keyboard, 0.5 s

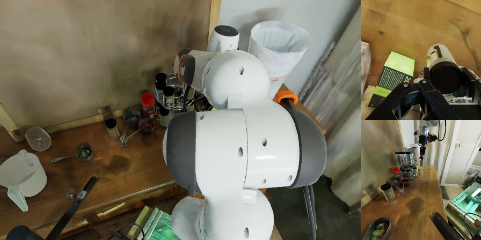R 117 721 658, -6 99 8, -75 1 -66, 45. Camera 898, 1 78 63, 100 -2 0

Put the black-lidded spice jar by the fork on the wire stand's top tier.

> d11 r69 w76 e20 x18
